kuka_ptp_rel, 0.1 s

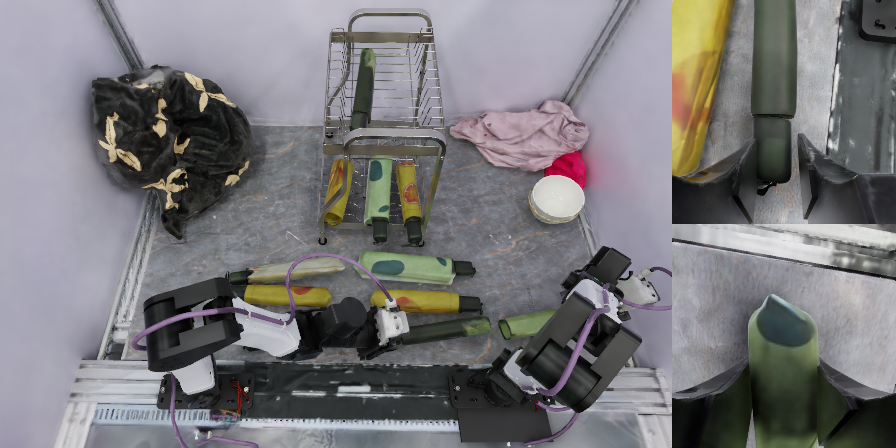R joints -45 75 30 -15 22 31, 155 -525 25, 8 -60 -80, -99 -14 1, 40. L joints -72 97 33 35 8 5, 101 -89 38, 12 -87 -49, -99 -14 0, 29. Camera -158 12 962, 51 2 -86, 0 -100 -2

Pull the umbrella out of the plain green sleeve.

R: PTP_REL {A1 0.01, A2 -0.09, A3 -0.48, A4 0.55, A5 -0.01, A6 -0.13}
R: GRIP(63.0)
L: PTP_REL {A1 0.00, A2 0.40, A3 -0.10, A4 -0.01, A5 0.02, A6 -0.04}
L: GRIP(50.2)
